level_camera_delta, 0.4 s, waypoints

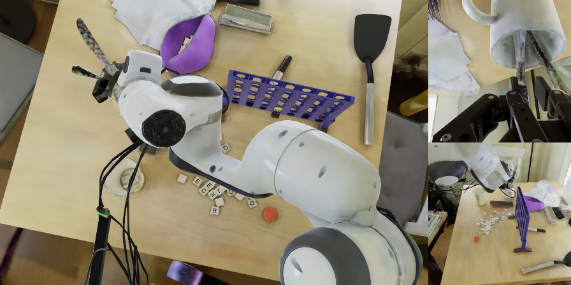R -227 908 320, -44 71 55, -79 -3 -61, 24. Camera 1051, 1 99 17, 100 -1 0

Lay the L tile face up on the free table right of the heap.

R570500460477510482507
